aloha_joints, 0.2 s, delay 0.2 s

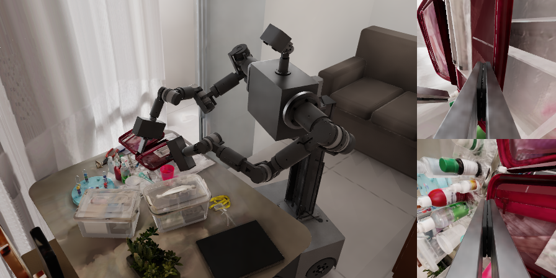R joints 154 -93 47 57 32 -78 -76, 616 -208 85, 48 22 -85, -77 -36 -53, 0. L joints -124 -113 152 -59 -20 42 90, 495 -145 52, 34 -72 -60, -26 54 -80, 0. Camera 795 1238 1120, -28 -77 -56, -94 34 0
[-2.157, -1.966, 2.649, -1.037, -0.348, 0.728, 1.579, 0.00, 2.696, -1.626, 0.818, 1.002, 0.550, -1.368, -1.325, 0.00]

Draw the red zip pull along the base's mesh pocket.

[-2.165, -1.976, 2.648, -1.027, -0.346, 0.755, 1.561, 0.00, 2.672, -1.634, 0.808, 0.931, 0.551, -1.286, -1.357, 0.00]
